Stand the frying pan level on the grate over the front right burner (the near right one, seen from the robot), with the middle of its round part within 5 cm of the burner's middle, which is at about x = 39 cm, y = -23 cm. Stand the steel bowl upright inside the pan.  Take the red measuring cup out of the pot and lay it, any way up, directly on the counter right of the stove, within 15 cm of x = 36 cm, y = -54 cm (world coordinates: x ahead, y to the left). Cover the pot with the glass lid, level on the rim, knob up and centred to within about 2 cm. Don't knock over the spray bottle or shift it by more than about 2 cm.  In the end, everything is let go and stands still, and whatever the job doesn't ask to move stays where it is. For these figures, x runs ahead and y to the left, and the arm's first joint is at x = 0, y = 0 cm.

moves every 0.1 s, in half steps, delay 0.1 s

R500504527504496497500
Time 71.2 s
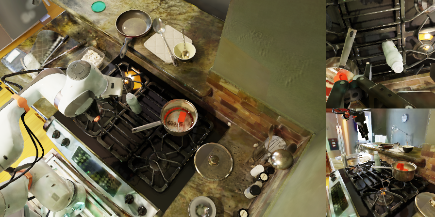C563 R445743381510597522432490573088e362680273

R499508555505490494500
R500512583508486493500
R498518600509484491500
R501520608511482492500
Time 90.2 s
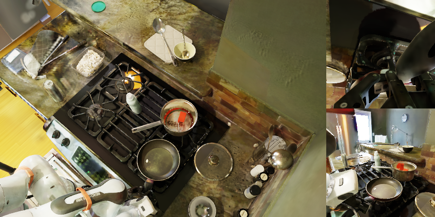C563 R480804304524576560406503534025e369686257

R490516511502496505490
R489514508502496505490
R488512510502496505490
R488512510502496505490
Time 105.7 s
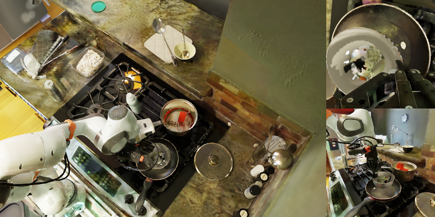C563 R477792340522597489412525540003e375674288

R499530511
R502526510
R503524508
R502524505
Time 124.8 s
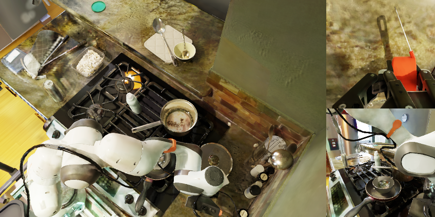C563 R540816299498600498406498533030e436694310

R521526497505496496490
R519526498503496495490
R519524498503496495490
R519520498503496495490
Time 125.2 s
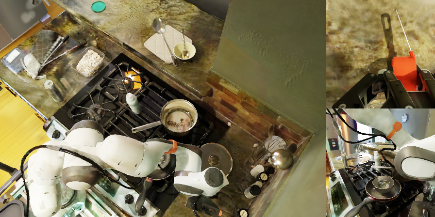C563 R540818299498600499406498533030e437695309

R519518498505496496490
R519514498
R518514496
R520514497504498497528
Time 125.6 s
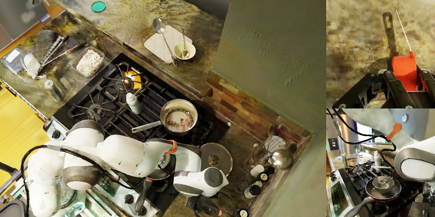C563 R540819299498600499405499532030e437695309

R516512499504498497528
R513508500503498499528
R513504502501500498521
R510500503501500498513
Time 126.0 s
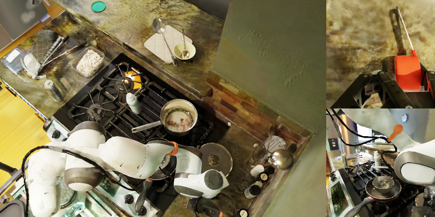C563 R541821298499600500405499531049e438696308

R505500503500500500505
hold
hold
hold
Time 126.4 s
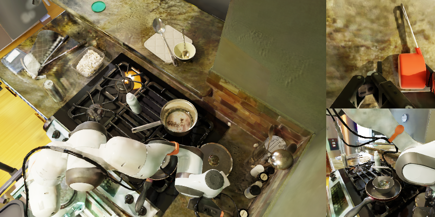C563 R543821298500600500405500531058e439697309

R496498500
R496498500
R496498500
R496498500
R496498500
R496498500
R496498500
R496498500
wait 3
